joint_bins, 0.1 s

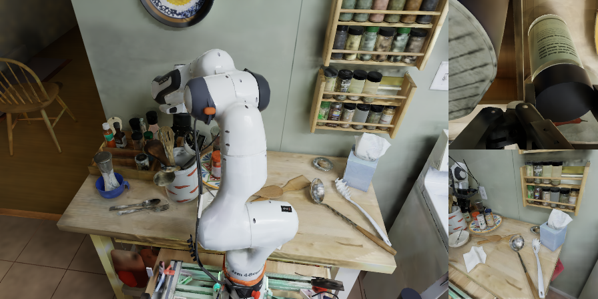R joints 16 25 14 -102 4 111 -153, 488 301 116, -33 1 -94, -2 -100 0, 50. Camera -499 -13 979, 76 11 -64, 14 -99 0

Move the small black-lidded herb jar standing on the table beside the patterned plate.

126 119 127 125 131 127 139 25
